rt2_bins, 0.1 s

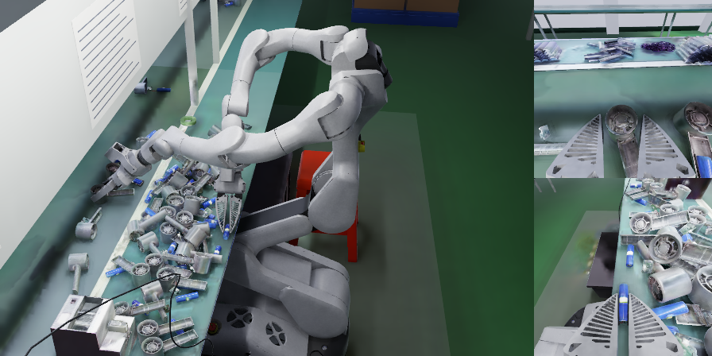R 95 170 20, -3 61 -79, 100 4 0, 16. L 565 51 38, 75 -4 -66, -7 -100 -1, 71. Base. Camera -228 1625 1234, 11 -82 -56, -99 -13 0

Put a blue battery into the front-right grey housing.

0 128 128 128 128 128 128 237 128 128 129 128 128 128 103 128 128 128
